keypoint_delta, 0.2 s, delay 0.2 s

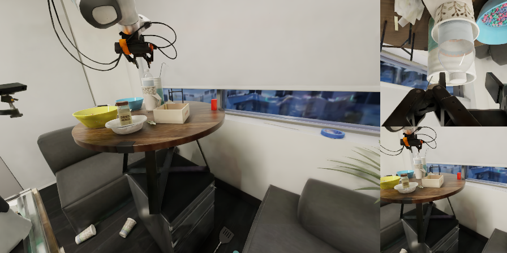R -244 -62 753, -8 70 71, -99 -1 -10, 55. Camera 190, -2 36 93, 100 5 0

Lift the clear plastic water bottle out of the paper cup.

R499510540507501498498502498
